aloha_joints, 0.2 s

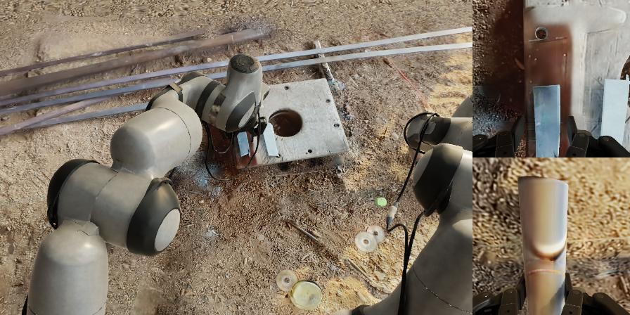R joints -31 38 -5 -105 -1 139 -39, 506 -644 28, -8 -1 -100, 10 -100 0, 45. L joints -23 43 -9 -85 9 128 -40, 634 -71 103, 4 0 -100, 10 -99 0, 56. Camera -1 -16 1128, 49 -3 -87, -6 -100 0
[-0.395, 0.742, -0.153, -1.485, 0.154, 2.239, -0.706, 0.62, -0.539, 0.670, -0.079, -1.838, -0.014, 2.426, -0.689, 0.50]

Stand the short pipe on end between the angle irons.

[-0.395, 0.742, -0.153, -1.485, 0.154, 2.239, -0.706, 0.63, -0.539, 0.670, -0.079, -1.838, -0.014, 2.426, -0.689, 0.05]
